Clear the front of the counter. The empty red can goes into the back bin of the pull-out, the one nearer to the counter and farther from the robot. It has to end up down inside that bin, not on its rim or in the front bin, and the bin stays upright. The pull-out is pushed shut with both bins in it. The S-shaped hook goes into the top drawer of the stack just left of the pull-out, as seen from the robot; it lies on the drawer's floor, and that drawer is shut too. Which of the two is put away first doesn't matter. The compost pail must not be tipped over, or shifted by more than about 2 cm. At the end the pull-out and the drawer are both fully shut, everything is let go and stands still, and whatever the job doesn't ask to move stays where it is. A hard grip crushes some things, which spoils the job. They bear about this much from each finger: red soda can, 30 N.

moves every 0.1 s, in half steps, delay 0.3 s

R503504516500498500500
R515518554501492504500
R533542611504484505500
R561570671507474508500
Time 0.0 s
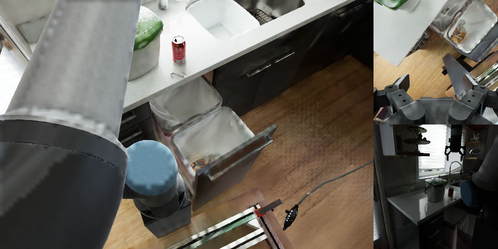C560 R449604372501600500595499467085

R593602720510464511500
R582588683510470509500
R606608696512466509500
R626624693513466508500
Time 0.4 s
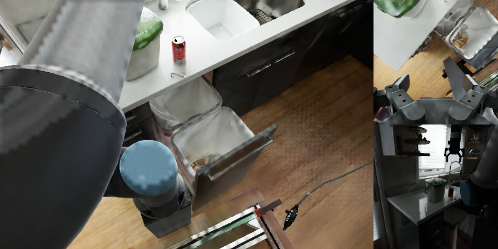C560 R452608383499600502596501473085

R605602652510472505500
R616614648512472504500
R613610626511474502500
R598596601510478503500
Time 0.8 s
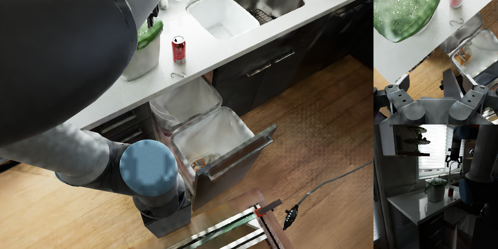C560 R464620407495600506599506487085

R572570570507484502500
R544546541504490501500
R524526521
R512514509
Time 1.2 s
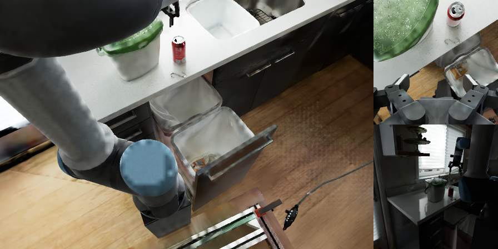C560 R477632423493599510600507498085

R506508504
R503506501
R502504499
hold
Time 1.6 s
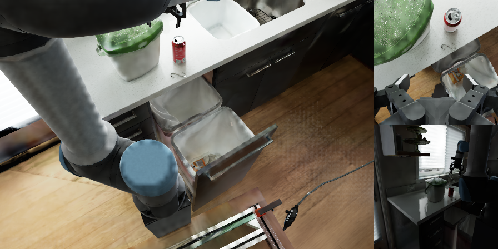C560 R481636427492599512600508502085

hold
hold
hold
R501508508501496502500
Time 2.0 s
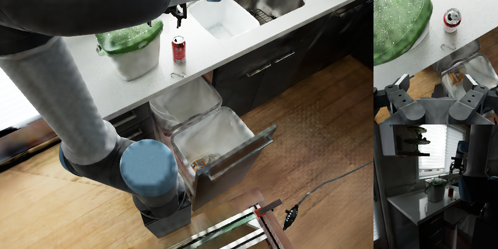C560 R482637427492599512600508502085

R509532537506488504500
R523564577515474505500
R538604620524460506500
R552640651532448506500
R561668665540438505500
R564684662543434502500
R560686646544436499500
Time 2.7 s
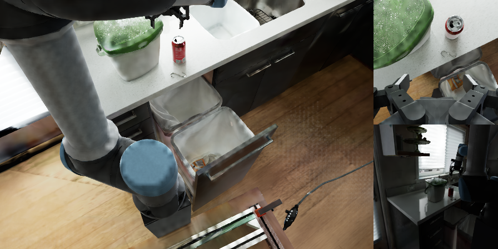C560 R483642433489598514599509509085

R553668619542442498500
R541632585533456497500
R528588554522470496500
R515552531514482497500
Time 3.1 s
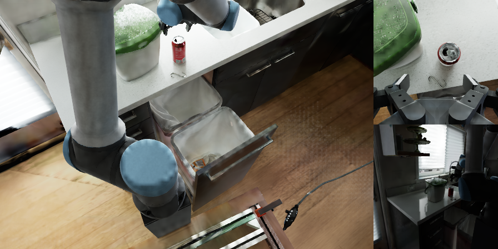C560 R491665454481594528592507538085

R508526516508492497500
R503510509504496499500
R502504506
R502500506
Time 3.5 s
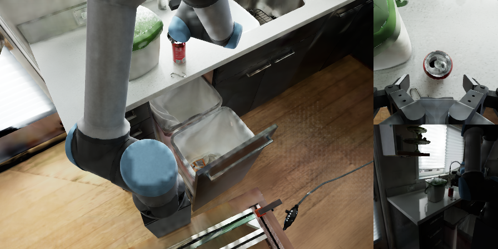C560 R495678462478591535585501552085

R501498504
hold
hold
hold
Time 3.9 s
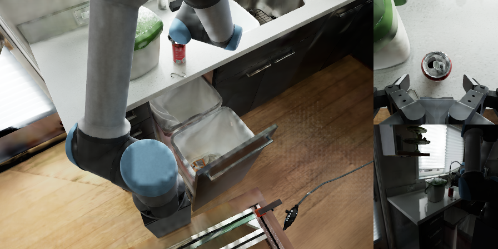C560 R495679462478591535585500553085

hold
R496510506
R491518512
R487528517
R484532521
R482536521
R483540519
R483542519
R486538515
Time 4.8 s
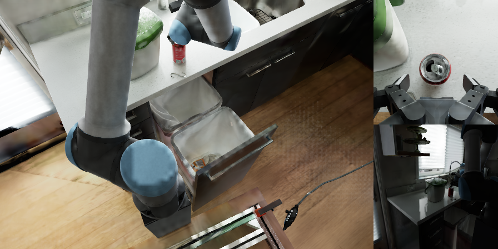C560 R494681465478591536585500553085

R488538515
R488538515
R489534512
R489528510
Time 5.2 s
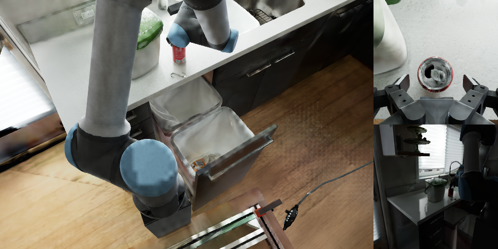C560 R493686467478591536585500553085

R492520507500500500478
R493514505500500500478
R494510502500500500478
R494506500
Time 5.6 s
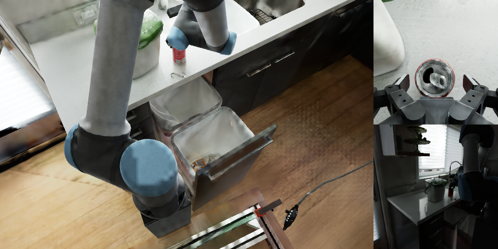C560 R492690469478591536585500553085

R496504499500500500490
R496502499
R497500499
R497498497
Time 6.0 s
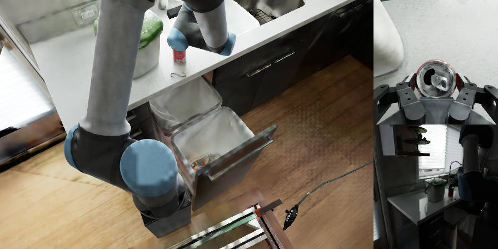C560 R492691469478591536585500553063

R500486494
R502474493
R503462490
R505454490
R507450489
R509446488
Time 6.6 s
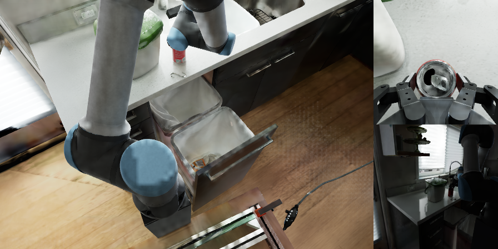C560 R491690469478591536585500553063

R509446490
R508456493
R506468494
R505478496
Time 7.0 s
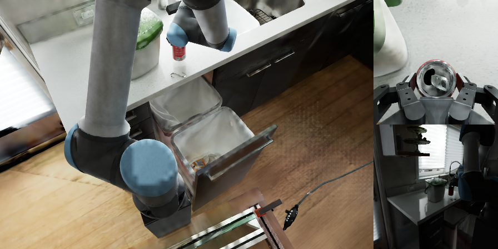C560 R491685468478591535585500553063

R503486497
R504490499
R504492499
R504492499
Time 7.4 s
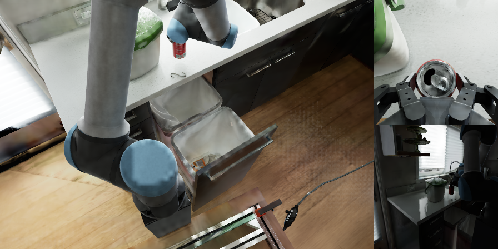C560 R492681467478591535585500553063

R502494499
hold
hold
hold
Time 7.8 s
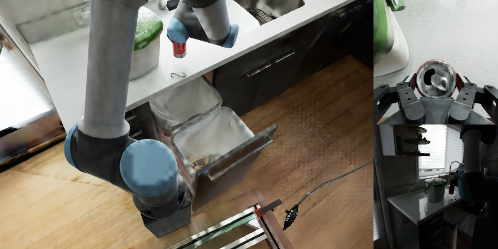C560 R492680467478591536585500553063

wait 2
R535506492502500499500
R619514470509504495500
R724524433515508488500
R707524437515506488500
R764528402517510483500
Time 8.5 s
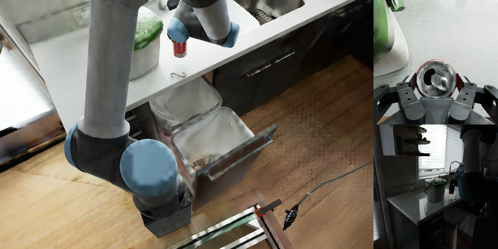C560 R493680467478591536585500553063

R698524419514506486500
R716526396514508485500
R686524402512508485500
R638518421509506488500
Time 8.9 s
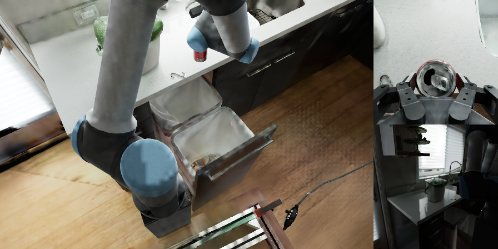C560 R519682459483589542586492550063

R589514447506504492500
R548510468
R522508484
R510508492
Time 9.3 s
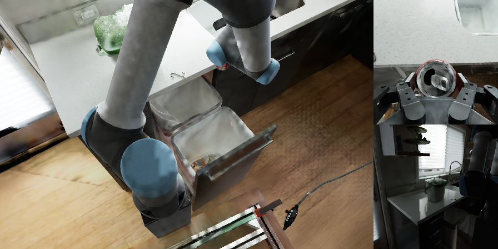C560 R542684448490587547587484547063

R503508497
R501506497
R500506500
R498504501
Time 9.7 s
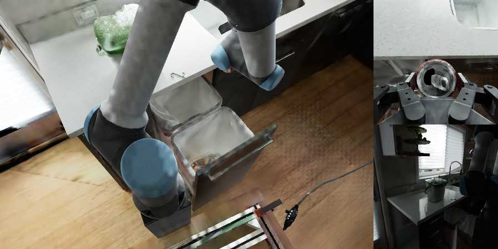C560 R546684446492587548587482546063

hold
hold
hold
hold
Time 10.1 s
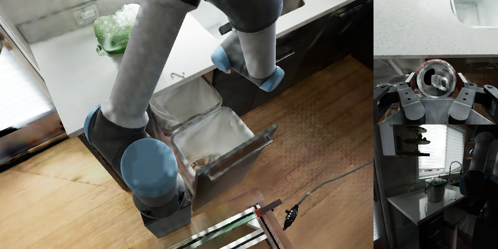C560 R546685445492587548587483546063

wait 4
R492514496499496504500
R470556481503490516500
R435608460507480531500
R394658434515472548500
R358684412522468562500
R380646426520476550500
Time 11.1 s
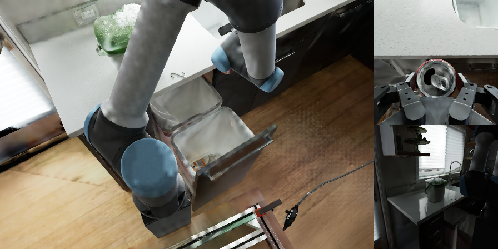C560 R545688445489587548587485548063

R367634420528478554500
R368610422532484554500
R371592425535490551500
R394568436531494544500
